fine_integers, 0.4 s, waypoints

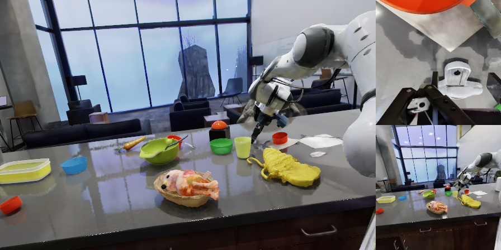R 612 -462 23, 42 16 -89, -33 94 1, 63. Camera 27 492 425, 73 -64 -25, -67 -73 -11
61224,-46201,2284,-4463,26442,1256,6278

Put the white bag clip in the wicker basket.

62225,-46672,1916,-4519,26385,1173,6198
